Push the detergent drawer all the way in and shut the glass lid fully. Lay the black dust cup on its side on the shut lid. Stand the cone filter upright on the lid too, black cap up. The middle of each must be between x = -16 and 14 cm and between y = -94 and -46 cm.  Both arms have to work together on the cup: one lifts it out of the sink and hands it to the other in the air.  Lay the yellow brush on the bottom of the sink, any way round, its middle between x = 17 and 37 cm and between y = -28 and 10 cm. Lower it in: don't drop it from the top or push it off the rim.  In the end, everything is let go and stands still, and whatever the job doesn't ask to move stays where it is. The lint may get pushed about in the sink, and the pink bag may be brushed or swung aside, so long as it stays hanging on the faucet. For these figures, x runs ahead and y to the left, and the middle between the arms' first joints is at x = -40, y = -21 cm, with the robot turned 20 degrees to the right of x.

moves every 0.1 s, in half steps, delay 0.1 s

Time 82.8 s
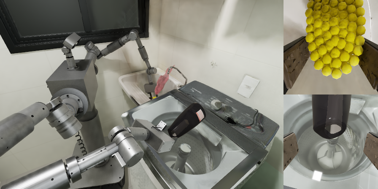C534 R527625352561561550566496425079e414564254 L533712538524596483589471465054e485554540

hold
hold
hold
L495508507506504501490e501504490
L480528530518512502490e507518465
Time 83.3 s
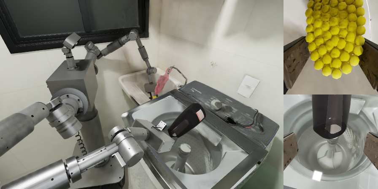C534 R527625352561561550566496425079e414564254 L533713539524596485589472464054e485555537

L465550552534522504490e511536433
L459562567546532506490e512554409
L465562566550542505490e506570394
L475556553546548502490e498578389
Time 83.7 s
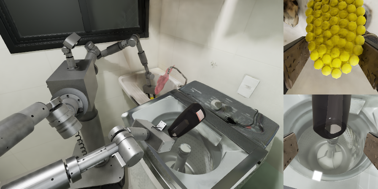C534 R527625352561561550566496425079e414564254 L527724551521597509579489440054e486564523

L484550530538550501490e489580396
L488544513530544500490e482574409
L492534497520536499490e480562425
L493522491512526502490e484540450
